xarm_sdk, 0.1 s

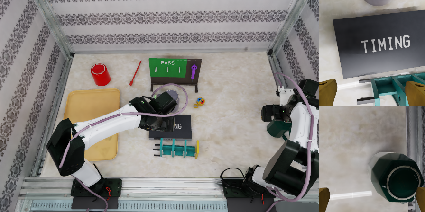R 257 -436 140, 36 -12 -92, -6 -99 11, 92. L 226 49 126, 30 -15 -94, -16 -98 11, 73. Camera -185 17 963, 51 3 -86, 1 -100 -3
right.set_servo_cartesian([257.5, -435.6, 140.1, 173.4, -21.4, -0.8])
right.set_gripper_position(845)
left.set_servo_cartesian([226.5, 49.2, 126.1, 173.6, -18.6, -7.1])
left.set_gripper_position(670)

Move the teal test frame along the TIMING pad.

right.set_servo_cartesian([250.6, -458.8, 154.6, 173.6, -22.0, -1.4])
right.set_gripper_position(850)
left.set_servo_cartesian([202.2, 44.3, 125.1, 174.7, -19.2, -3.5])
left.set_gripper_position(665)
